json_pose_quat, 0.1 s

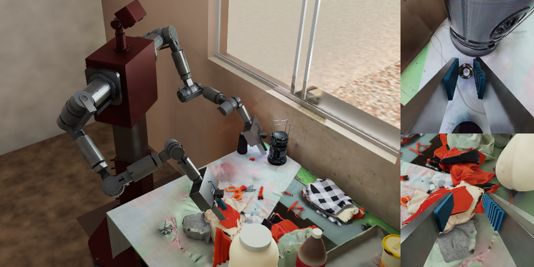R 545 -317 150, 55 8 -83, 14 -99 0, 44. L 571 269 32, 50 4 -87, 9 -100 1, 20. Camera 881 -1473 1324, -28 77 -56, 94 34 0
{"right": {"position": [0.545, -0.317, 0.150], "rotation": [0.021, -0.955, -0.067, -0.290], "gripper": 0.044}, "left": {"position": [0.571, 0.269, 0.032], "rotation": [0.006, -0.965, -0.048, -0.259], "gripper": 0.020}}

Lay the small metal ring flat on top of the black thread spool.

{"right": {"position": [0.545, -0.317, 0.149], "rotation": [0.021, -0.954, -0.068, -0.290], "gripper": 0.045}, "left": {"position": [0.568, 0.270, 0.043], "rotation": [0.007, -0.965, -0.044, -0.259], "gripper": 0.016}}
